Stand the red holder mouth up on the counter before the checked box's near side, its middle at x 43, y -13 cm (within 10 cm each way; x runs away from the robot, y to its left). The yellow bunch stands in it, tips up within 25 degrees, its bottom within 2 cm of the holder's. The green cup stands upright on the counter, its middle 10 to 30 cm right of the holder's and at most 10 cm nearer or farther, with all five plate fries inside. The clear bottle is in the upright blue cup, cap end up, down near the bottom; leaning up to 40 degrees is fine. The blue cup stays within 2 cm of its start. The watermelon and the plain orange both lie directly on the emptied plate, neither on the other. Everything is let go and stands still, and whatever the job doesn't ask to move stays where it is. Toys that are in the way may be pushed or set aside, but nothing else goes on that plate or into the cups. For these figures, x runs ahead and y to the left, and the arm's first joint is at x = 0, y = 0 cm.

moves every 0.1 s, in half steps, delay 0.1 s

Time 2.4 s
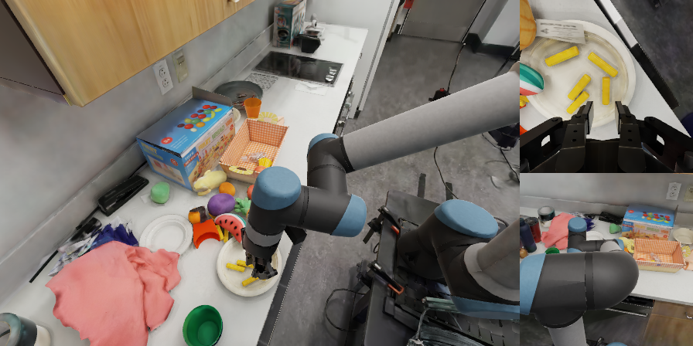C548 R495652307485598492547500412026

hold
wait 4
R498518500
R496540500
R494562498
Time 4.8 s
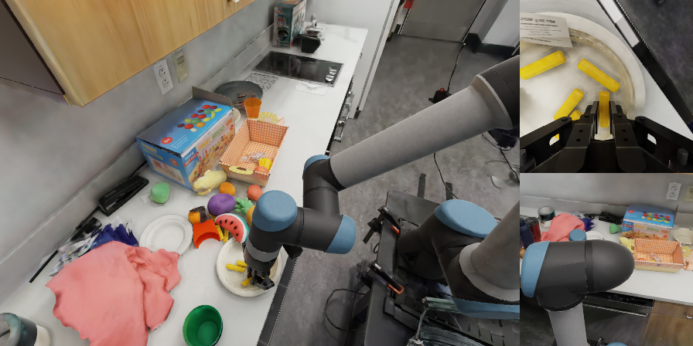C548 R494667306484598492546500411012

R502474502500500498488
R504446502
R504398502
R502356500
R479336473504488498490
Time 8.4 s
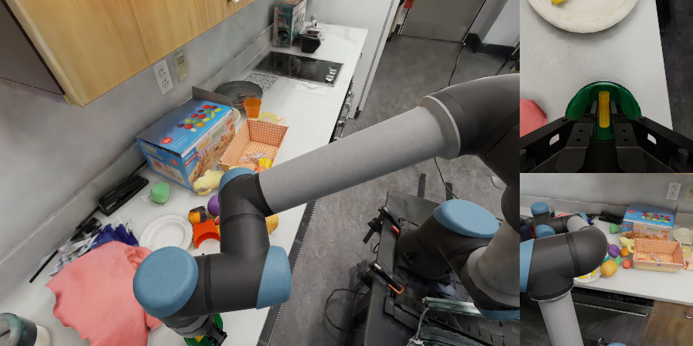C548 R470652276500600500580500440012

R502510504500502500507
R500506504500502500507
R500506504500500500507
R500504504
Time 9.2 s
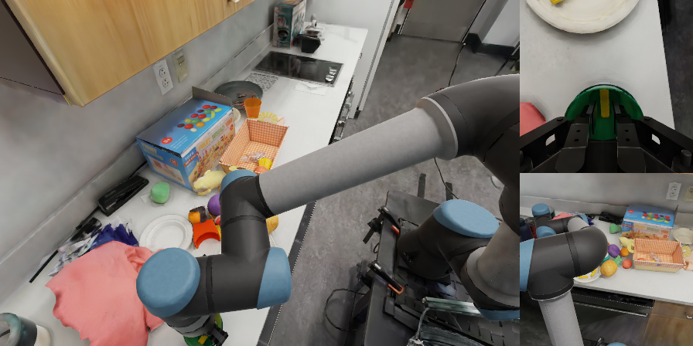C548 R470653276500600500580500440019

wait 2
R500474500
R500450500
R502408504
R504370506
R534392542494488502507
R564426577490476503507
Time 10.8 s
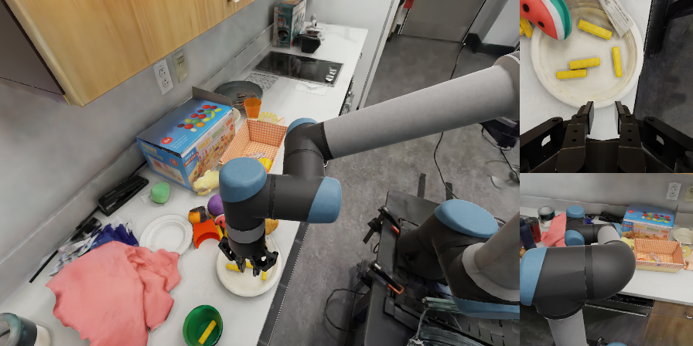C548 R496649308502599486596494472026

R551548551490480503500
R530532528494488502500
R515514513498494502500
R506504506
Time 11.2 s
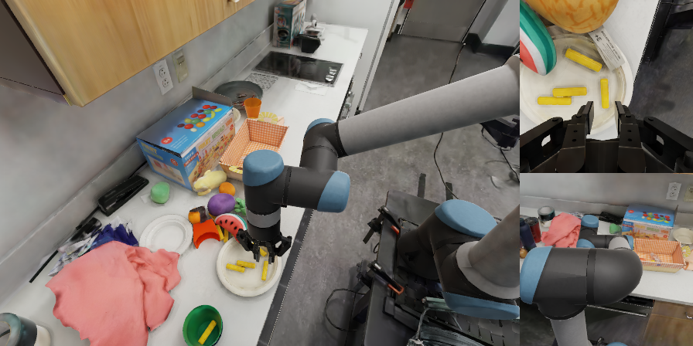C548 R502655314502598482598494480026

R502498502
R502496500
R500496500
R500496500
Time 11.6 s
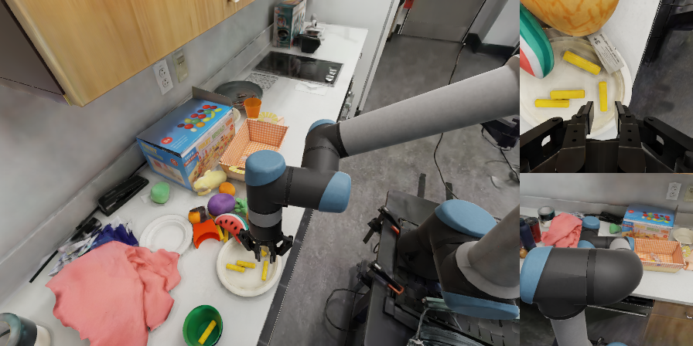C548 R503655315502598482598494481026

hold
hold
hold
hold
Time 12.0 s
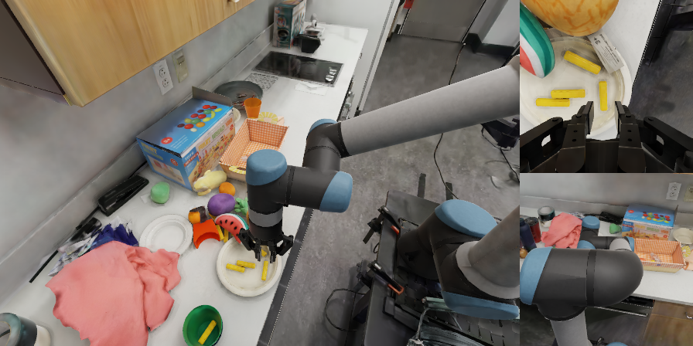C548 R503655315501598482598495481026

hold
R500526498500498502500
R500552496500496506500
R500568494500494508500
R500578492500494508500
R502568492500494506500
R502556492500494504500
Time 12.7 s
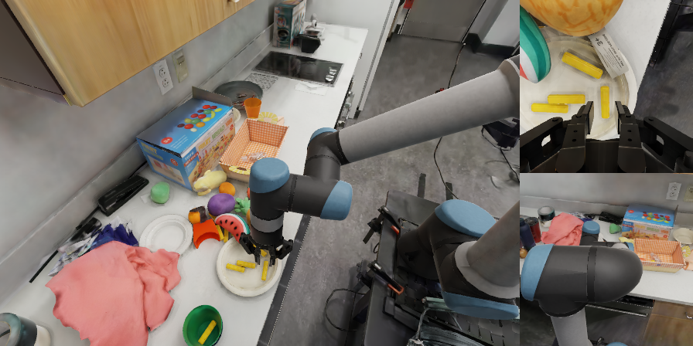C548 R502662315498598483598499482026

R502540492
R502526494
R502516494
R502512494
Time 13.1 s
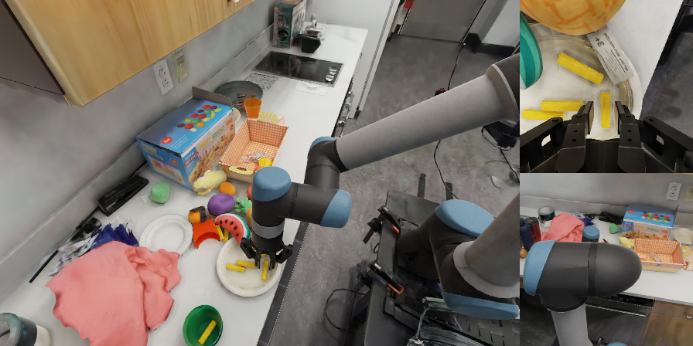C548 R502666314497598483599500484026

R502508496500500500475
R502508496500500500475
R502506496500500500475
R502504496
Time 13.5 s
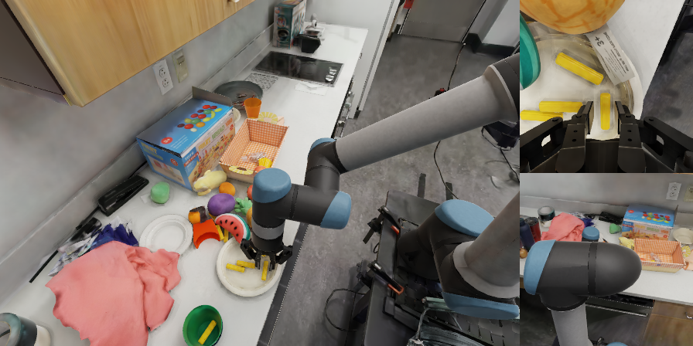C548 R503667314497598483599500484016

R502502498500500500484
R502502498500500500489
R502502500500500498489
R502502500500500498489
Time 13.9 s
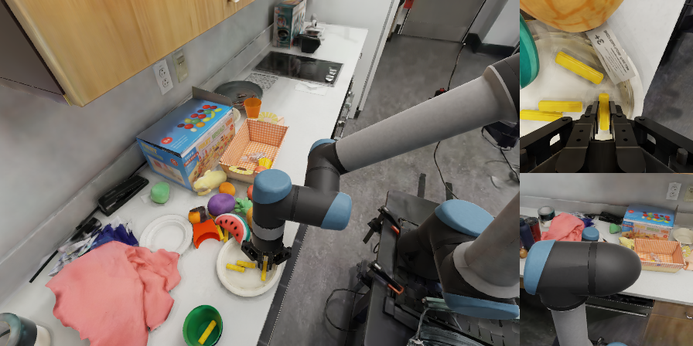C548 R502667314497599483599501484011

R500476500
R500452500
R481416481502490500490
R460382464506482502490
R430372434510470501490
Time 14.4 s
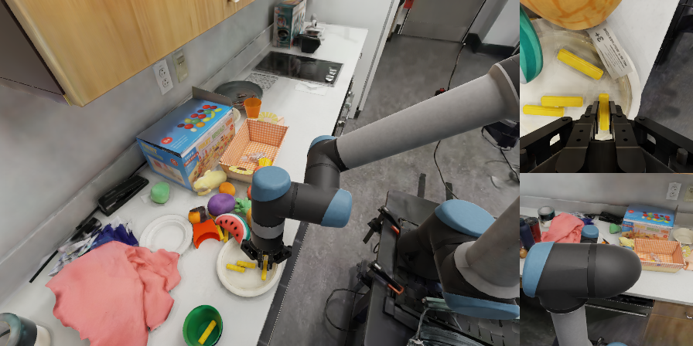C548 R502661312498599483599499486011

R409370407514460503490
R394374388516452503490
R385380374518448503490
R381384368518446503490
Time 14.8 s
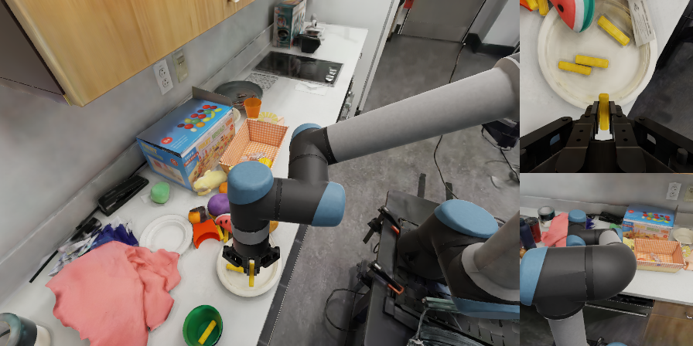C548 R491647301500599488600501503011

R378388364518446503490
R385418372518448503490
R391448380518450503490
R417502408514462501490
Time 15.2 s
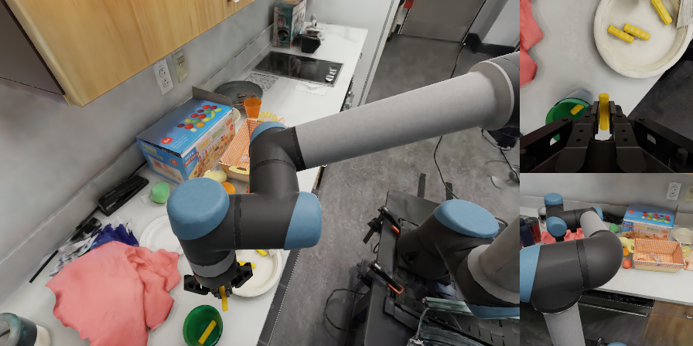C548 R476635285500600496597501525011

R441548437510474501490
R464578462506486500490
R481596481502494500490
R490588493
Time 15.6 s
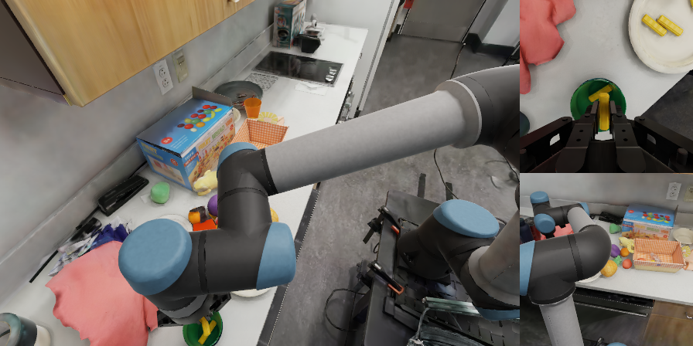C548 R470642278500600500594500535011

R496580498
R498560500
R498546502
R500528502
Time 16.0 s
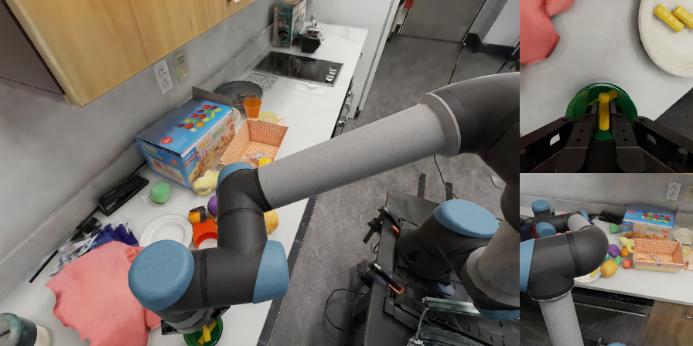C548 R469651277500600500594500535011

R500516502
R500508502500500500514
R500502502500500500508
R500500502500500500508
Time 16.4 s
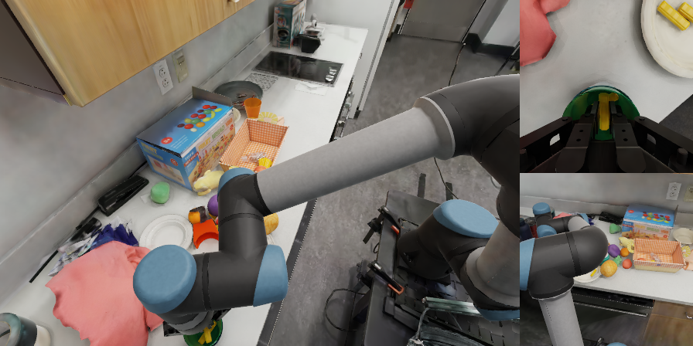C548 R469653277500600500594500535011

R500500502500500500508
R498500502500500500505
R498498502
hold
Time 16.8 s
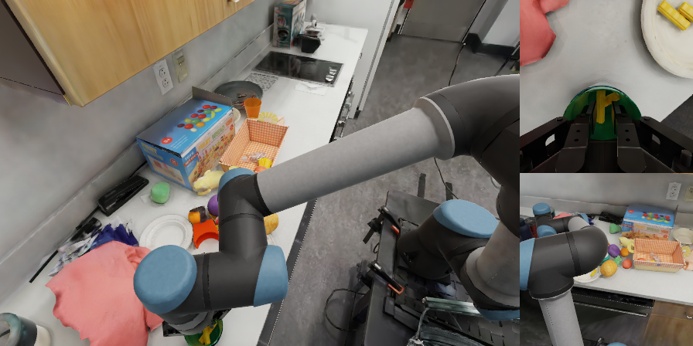C548 R469653277500600500593500535019

hold
hold
hold
R498472500
R500446500
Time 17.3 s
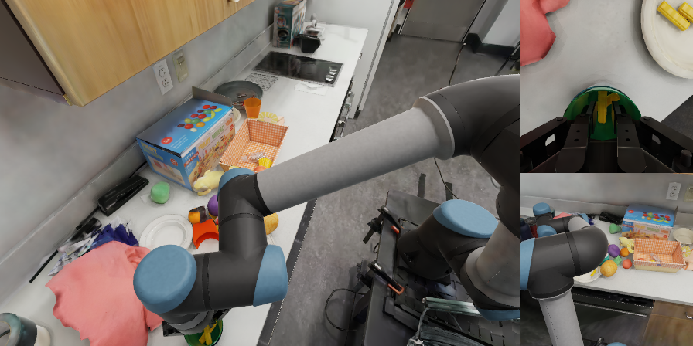C548 R469653277501600500594500535019

R504404508502498502507
R509368516502496502507
R537396558506482504507
R563436599510468505507
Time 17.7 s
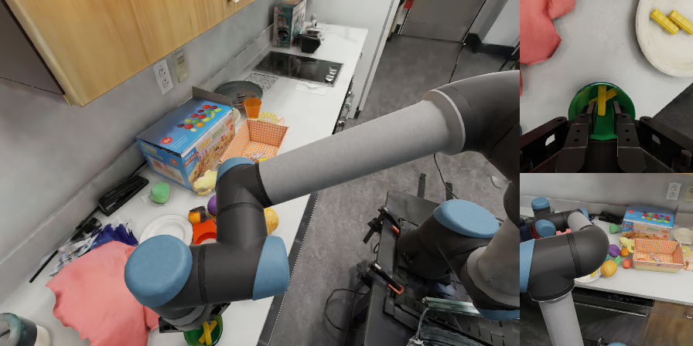C548 R470643279501600500593499537023

R587484633514456507500
R605520657516450507500
R613540668518446507500
R618550674518446507500
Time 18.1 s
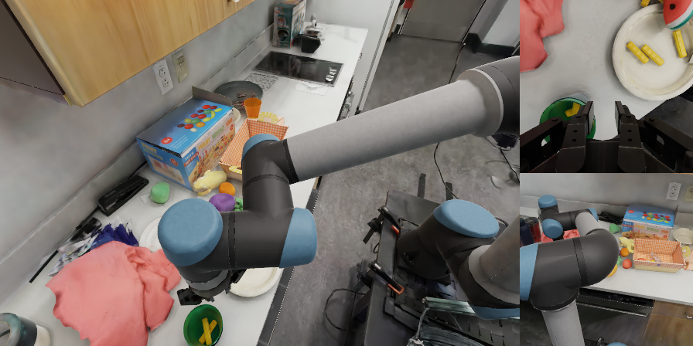C548 R480641295498600506585499553026

R618554674518446507500
R617556672518446507500
R596562643516454507500
R574566616514464505500
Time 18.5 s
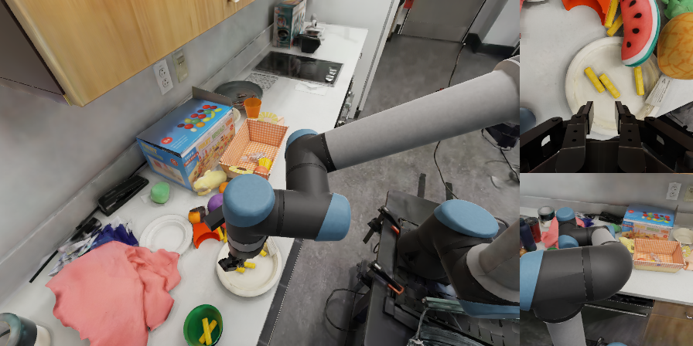C548 R493648316493599512571497570026

R548552576510476503500
R528534545506486502500
R515518523502494502500
R509506512
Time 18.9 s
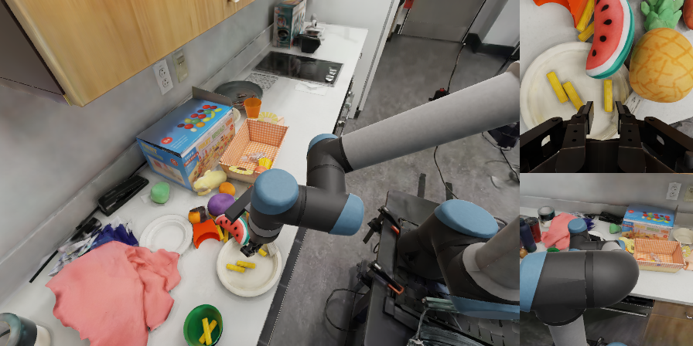C548 R499654324491598515564495577026

R506502506
R504498502
hold
hold
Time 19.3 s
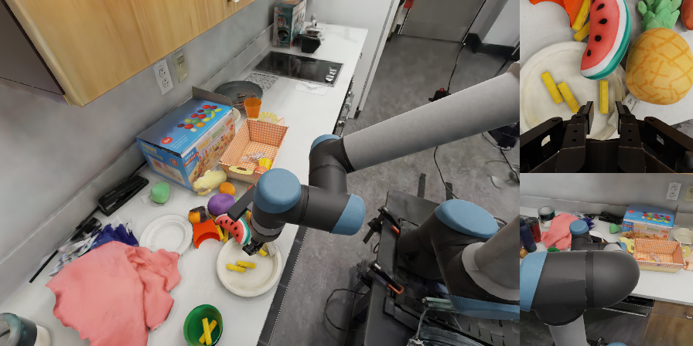C548 R499655325490598515564495577026

hold
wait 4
R496526504
R492552506
R492568508
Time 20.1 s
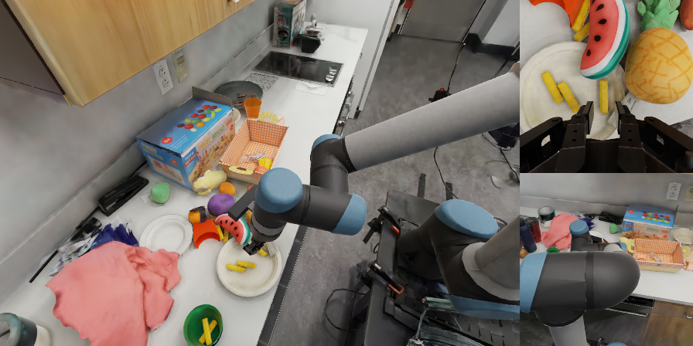C548 R499655325490598515564495577026

R493578510
R495568510
R496558508
R498540506
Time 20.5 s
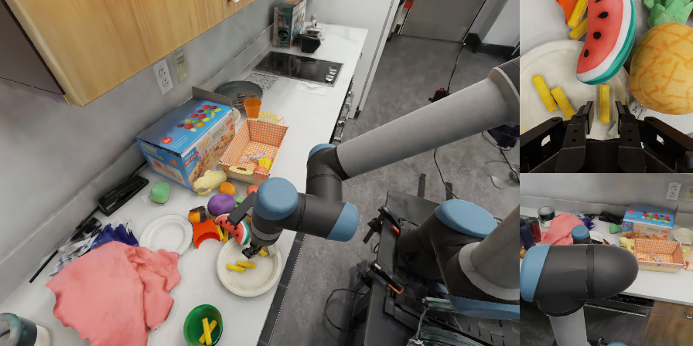C548 R498663326489598515564495577026

R498526504
R500518504
R500512502
R500508502500498498474
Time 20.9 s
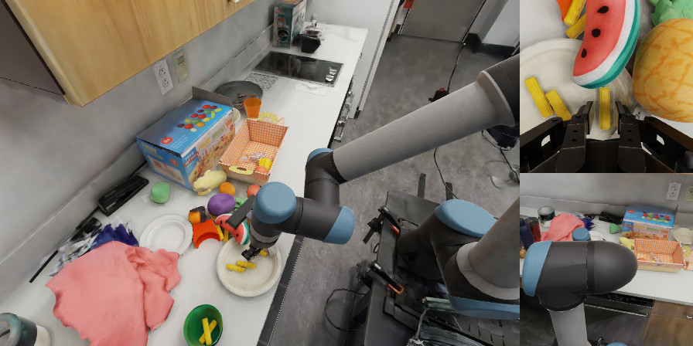C548 R498666327489598515564495577026

R502508502500498498474
R502506502500498498474
R502504502
R500502500500500500484
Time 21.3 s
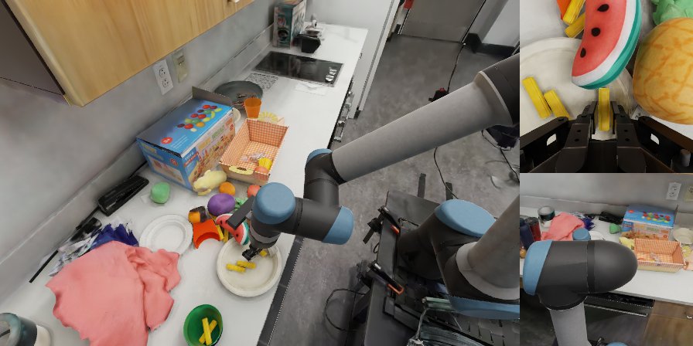C548 R498667327490598515563495577014

R502496500500500500488
R502496500500500500488
R502496500500500500488
R502496500
R502496500
R502472492
R501450484
R483422451500496502490
R464400420500490502490
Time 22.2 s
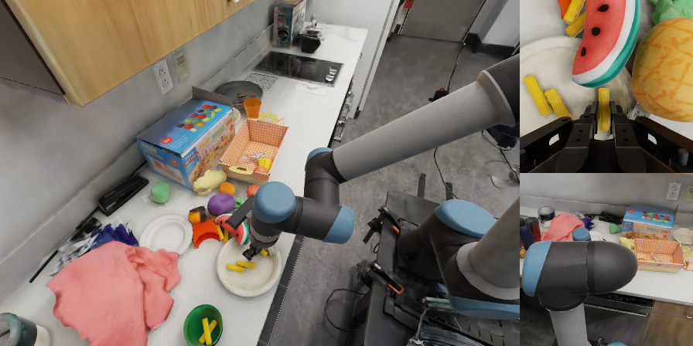C548 R498664326490599514563495578012

R442388387498484504490
R424384362498480504490
R416384346496478504490
R409386339496476504490
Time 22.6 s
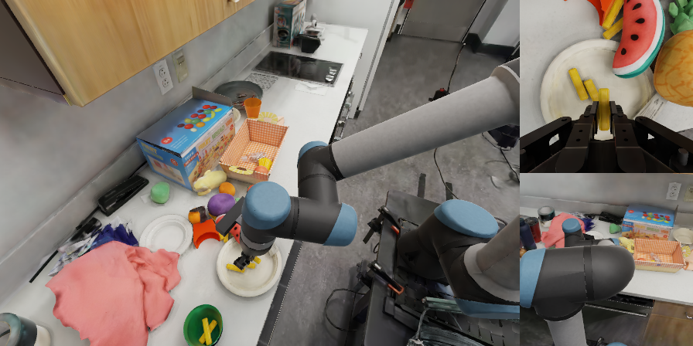C548 R492653315489598513559496581012

R409388333496476504490
R407390331496476504490
R409406333496474504490
R411422337496474502490
